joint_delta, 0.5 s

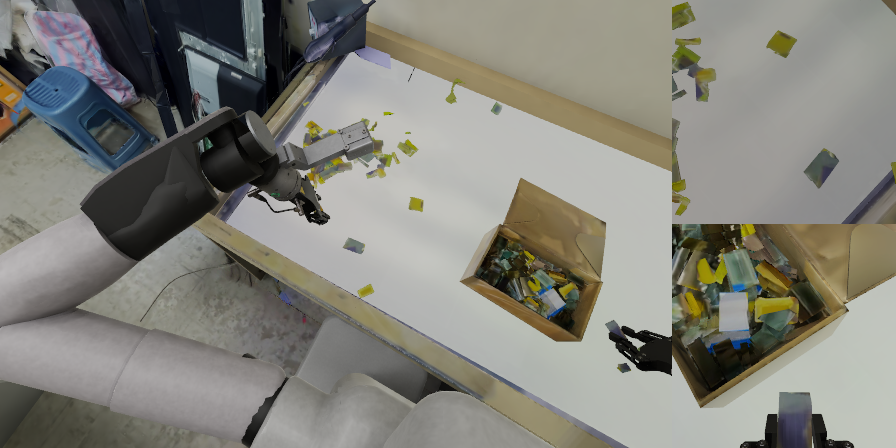R joints 127 96 -124 -107 44 42 57, 396 -334 96, 36 45 -82, 77 -64 0, 23. L joints -35 110 20 -125 -74 67 -43, 315 310 172, 27 -24 -93, -66 -75 0, 39. Camera 108 162 747, 31 17 -94, 49 -87 1

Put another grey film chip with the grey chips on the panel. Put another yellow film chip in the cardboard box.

R438492438558513374442477 L500500500500500500500461
